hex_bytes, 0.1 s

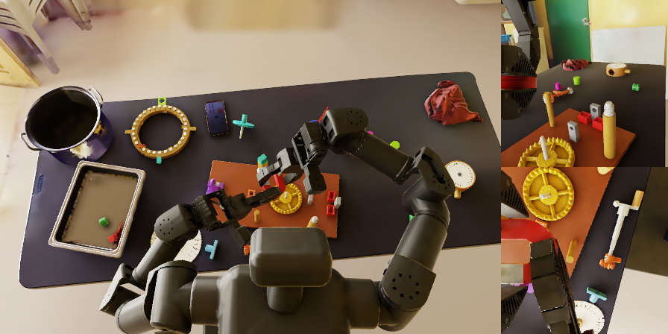R 49 1120 417, -38 92 -11, -90 -39 -20, 84. L 58 1120 382, 80 39 45, -37 92 -13, 14. Camera 1351, -2 92 39, 100 2 0

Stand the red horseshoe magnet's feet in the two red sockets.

8008008008008008002C3800800800800800800FFF
